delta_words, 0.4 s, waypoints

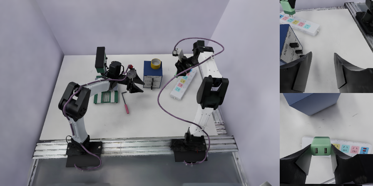R 258 784 623, -57 78 27, 44 2 90, 41. L 20 781 505, 98 14 -14, -14 -1 -99, 52. Camera 954, 1 86 51, 100 -1 0

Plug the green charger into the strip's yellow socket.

R right 57 down 45 away 22 tipnear 5 cw 5 tipright 10 close 41 L open 1
